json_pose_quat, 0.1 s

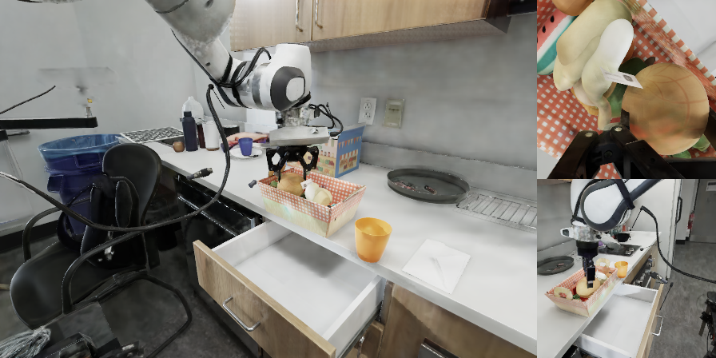R 693 120 310, 11 9 -99, -72 70 -2, 65. Camera 163 -341 587, 64 68 -36, 72 -69 -2
{"arm": {"position": [0.693, 0.120, 0.310], "rotation": [0.069, -0.390, 0.918, 0.019], "gripper": 0.065}}

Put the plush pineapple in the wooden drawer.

{"arm": {"position": [0.670, 0.122, 0.365], "rotation": [0.064, -0.387, 0.920, 0.022], "gripper": 0.025}}
